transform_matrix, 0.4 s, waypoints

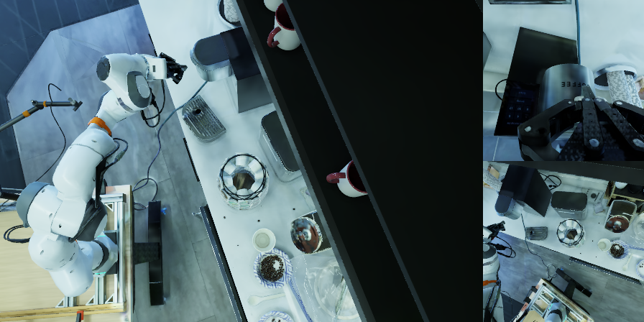R 421 644 290, 58 34 -74, -51 86 1, 0. Camera 582 3 1479, 2 22 -97, 100 -9 0
matrix: -0.641 -0.508 0.575 0.421 -0.374 0.861 0.344 0.644 -0.670 0.005 -0.742 0.290; gripper: 0.000

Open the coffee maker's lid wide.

matrix: -0.657 -0.470 0.589 0.445 -0.347 0.883 0.317 0.651 -0.669 0.004 -0.743 0.288
